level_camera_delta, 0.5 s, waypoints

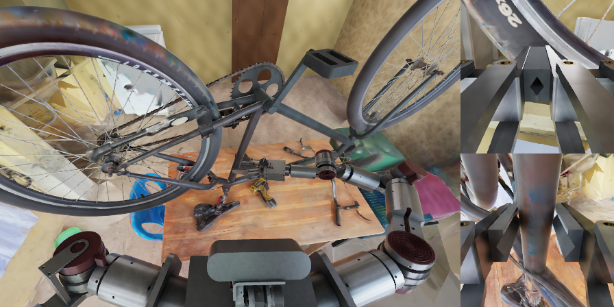R 32 637 450, -95 21 22, 26 19 95, 31. L -563 234 223, -21 -8 97, 9 99 10, 0. Camera 1019, 0 77 64, 100 -1 0

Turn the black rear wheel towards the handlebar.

R500500500500500499489 L558434526504504499500
